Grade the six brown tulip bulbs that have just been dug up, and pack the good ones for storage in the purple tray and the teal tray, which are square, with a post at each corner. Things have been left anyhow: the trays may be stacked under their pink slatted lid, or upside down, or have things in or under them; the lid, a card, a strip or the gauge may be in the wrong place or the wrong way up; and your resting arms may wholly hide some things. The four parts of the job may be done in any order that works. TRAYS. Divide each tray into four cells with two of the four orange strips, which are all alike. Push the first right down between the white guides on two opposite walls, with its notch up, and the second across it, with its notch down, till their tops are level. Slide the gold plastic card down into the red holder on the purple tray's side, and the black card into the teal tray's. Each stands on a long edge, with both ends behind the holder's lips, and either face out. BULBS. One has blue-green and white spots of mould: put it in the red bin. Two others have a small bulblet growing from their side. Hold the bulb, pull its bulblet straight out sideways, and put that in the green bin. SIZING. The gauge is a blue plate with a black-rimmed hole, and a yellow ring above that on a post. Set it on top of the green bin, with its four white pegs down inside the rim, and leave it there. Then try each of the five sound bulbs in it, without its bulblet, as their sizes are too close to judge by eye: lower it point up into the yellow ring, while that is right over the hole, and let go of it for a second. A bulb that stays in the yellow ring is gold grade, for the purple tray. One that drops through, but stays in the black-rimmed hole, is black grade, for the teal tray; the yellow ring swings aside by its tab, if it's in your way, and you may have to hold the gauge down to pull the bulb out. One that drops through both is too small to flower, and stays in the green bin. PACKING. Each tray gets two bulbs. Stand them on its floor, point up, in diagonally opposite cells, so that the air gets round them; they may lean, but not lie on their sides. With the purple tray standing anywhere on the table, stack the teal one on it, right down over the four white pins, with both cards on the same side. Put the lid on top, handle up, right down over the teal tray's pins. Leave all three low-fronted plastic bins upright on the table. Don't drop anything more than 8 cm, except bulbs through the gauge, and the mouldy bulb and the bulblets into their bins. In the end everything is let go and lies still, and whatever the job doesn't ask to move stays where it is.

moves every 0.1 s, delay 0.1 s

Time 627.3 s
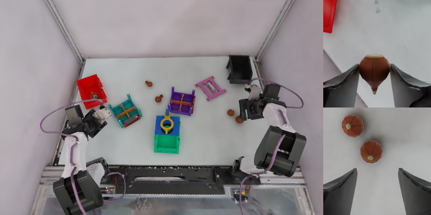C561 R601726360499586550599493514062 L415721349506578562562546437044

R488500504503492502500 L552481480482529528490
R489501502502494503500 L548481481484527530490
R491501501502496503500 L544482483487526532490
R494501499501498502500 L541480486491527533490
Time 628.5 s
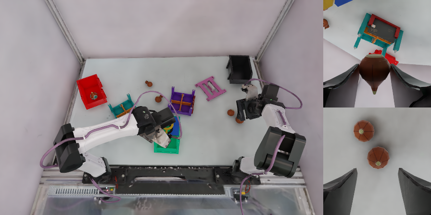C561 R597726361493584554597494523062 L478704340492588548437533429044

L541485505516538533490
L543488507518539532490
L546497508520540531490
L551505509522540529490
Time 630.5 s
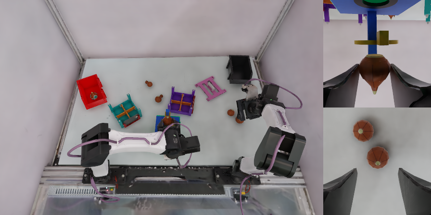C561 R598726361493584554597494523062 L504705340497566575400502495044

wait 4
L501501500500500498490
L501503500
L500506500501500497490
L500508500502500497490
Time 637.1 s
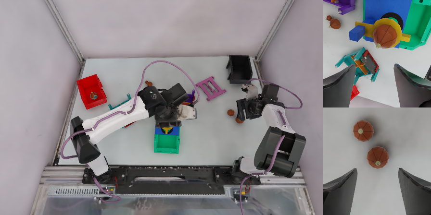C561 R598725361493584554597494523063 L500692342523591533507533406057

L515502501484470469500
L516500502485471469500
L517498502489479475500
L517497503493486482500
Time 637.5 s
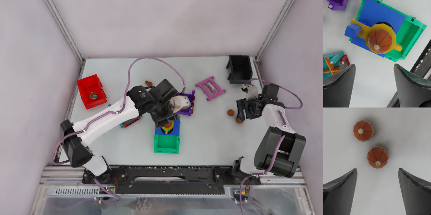C561 R598725361493584554597494523063 L499694342535589529539515409057

L517497503497493488500
L514499503498496492500
L511501503498497494500
L510500503499497495500
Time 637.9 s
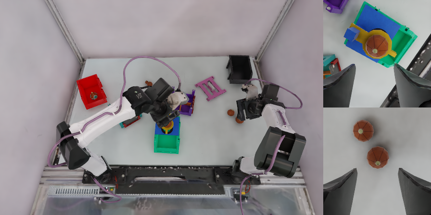C561 R598725361493584554597494523063 L500693342541587529546508412057

L508500504499498496500
L505501503499499497500
L503502502
L501502502
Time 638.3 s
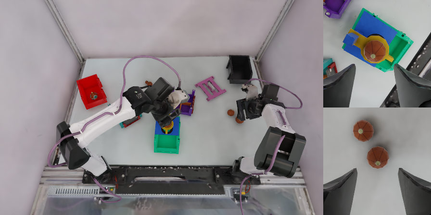C561 R598725361493584554597494523063 L503692343544585530548506413057

L500502501
hold
L499502501
L499502501
L499502500
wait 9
L501511501
L502520501
L503524502
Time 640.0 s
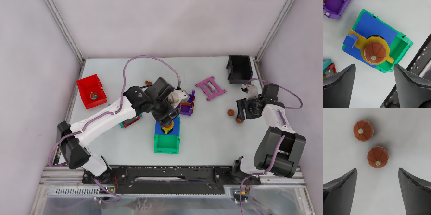C561 R598725361493584554597494523063 L502694343544585529549505413057

L506520504
L509513506503500497500
L510510506503500497500
L509509505503500497500
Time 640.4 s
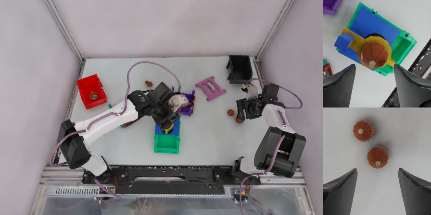C561 R598725361493584554597494523063 L502702343542587527549504413057

L508506505503500498500
L507506504502500498500
L506506504
L505508504
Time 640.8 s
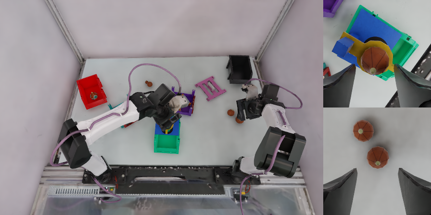C561 R598725361493584554597494523063 L503704343543586528549504413057

L505508503
L506505503
L505502503
L505500502
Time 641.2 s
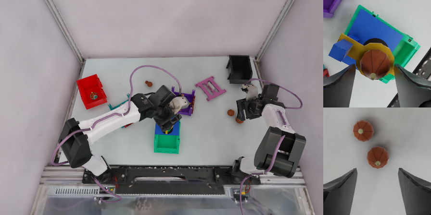C561 R598725361493584554597494523063 L503706344542586528549504413057

L504500502
L504500501
L503500501
L503499501
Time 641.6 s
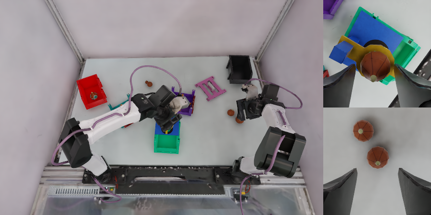C561 R598725361493584554597494523063 L504707344543586528549504413057

L501499501
L501499501
hold
hold
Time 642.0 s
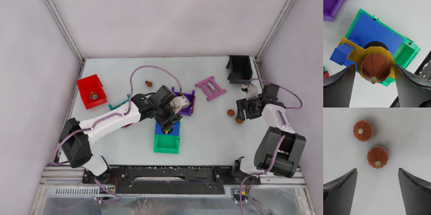C561 R598725361493584554597494523063 L504706344544585529549505413057

hold
hold
L499500500501500500460
L499500500500500500460
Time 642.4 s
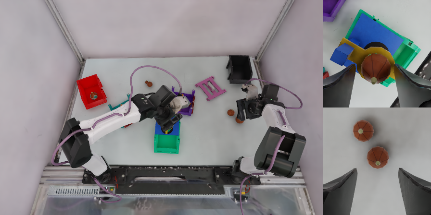C561 R598725361493584554597494523063 L504706344544585529549505413057

L500499500500500500460
L499499499500500500460
L499499499500500500460
L499499499500500500460
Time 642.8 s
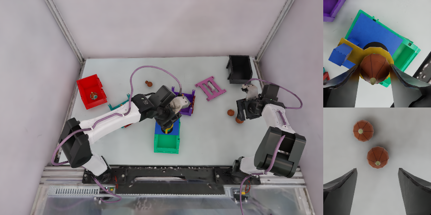C561 R598725361493584554597494523063 L505707344544585529549505413043

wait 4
L500492500
L501484501
L501477501
L502470501
L505459509
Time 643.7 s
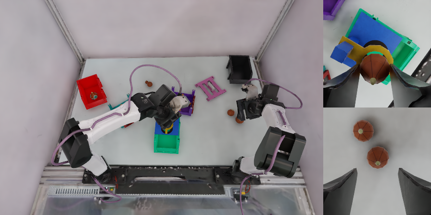C561 R598725361493584554597494523063 L504704344543585529549505413043

L506452515501499500490
L509457527501498500490
L509470536
L504485538500498503490
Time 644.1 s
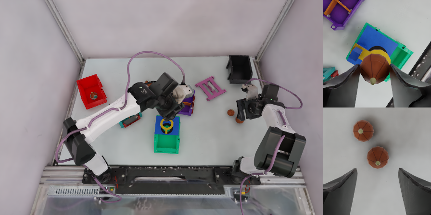C561 R598725361493584554597494523063 L508689349547583532549506413043

L503500541500498504490
L506507541500499503490
L509510544501499501490
L508507537
